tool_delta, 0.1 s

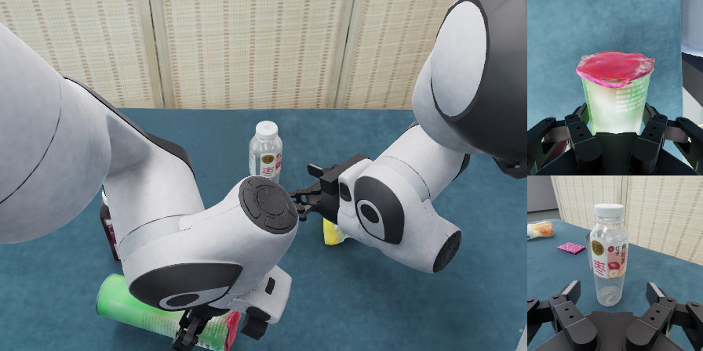R 76 673 623, -60 34 72, 77 0 64, 85. L -89 681 344, -32 94 10, -30 -1 -95, 66. Camera 765, 2 73 69, 100 -3 0

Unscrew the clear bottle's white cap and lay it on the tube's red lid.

R500493502 L502486474502514498460
